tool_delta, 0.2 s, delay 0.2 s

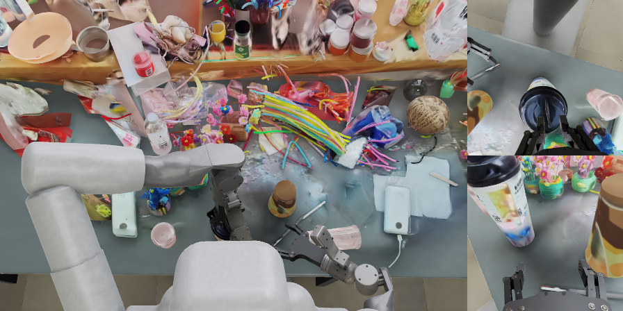R 133 1237 233, -79 34 51, 57 13 81, 72. L -20 1079 239, 0 98 -22, -93 -8 -36, 21. Camera 1315, 0 93 36, 100 0 0

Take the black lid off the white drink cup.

R488447582519500480500 L500500500500500500501
